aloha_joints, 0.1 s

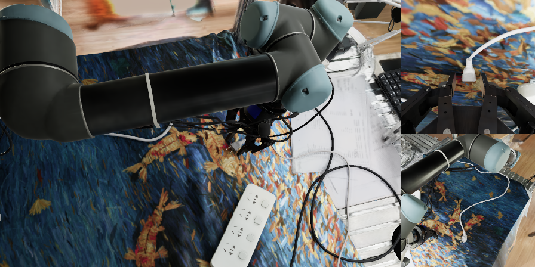R joints -1 -33 32 -67 -99 -20, 719 54 19, -35 -14 -93, 38 -93 0, 43. Camera 484 -273 809, 18 42 -89, 97 -24 8
[-0.009, -0.570, 0.550, -1.176, -1.721, -0.347, 0.49]

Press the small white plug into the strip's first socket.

[-0.010, -0.569, 0.564, -1.189, -1.718, -0.341, 0.37]
